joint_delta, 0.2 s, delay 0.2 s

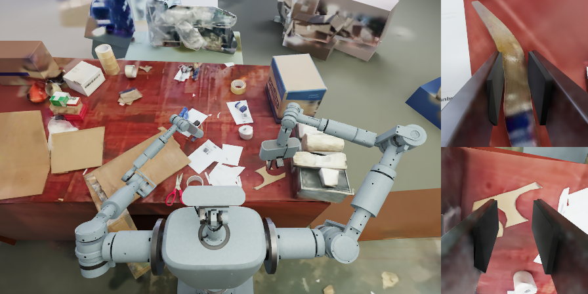R joints 32 56 -10 -102 112 91 -121, 384 -274 223, -1 -1 -100, -13 99 0, 31. L joints -144 -93 134 -64 -30 71 0, 747 94 18, 39 -35 -85, -67 -74 0, 22. Camera -180 -7 1188, 57 -2 -82, -2 -100 1

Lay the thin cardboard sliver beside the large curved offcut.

R500500500500500500500499 L487503497477497522488478
